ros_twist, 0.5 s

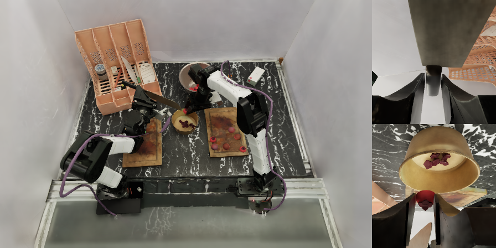R 351 -7 104, -4 21 -98, -97 -25 -1, 26. L 379 208 228, 99 -16 4, 9 30 -95, 22. Camera -203 23 971, 48 -1 -88, -4 -100 -1

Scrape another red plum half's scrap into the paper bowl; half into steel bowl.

right_twist: {linear: {x: -0.001, y: -0.006, z: -0.002}, angular: {x: -0.01, y: 0.00, z: 0.00}}
right_gripper: {position: 0.024}
left_twist: {linear: {x: 0.000, y: 0.000, z: 0.000}, angular: {x: 0.00, y: 0.00, z: 0.00}}
left_gripper: {position: 0.000}
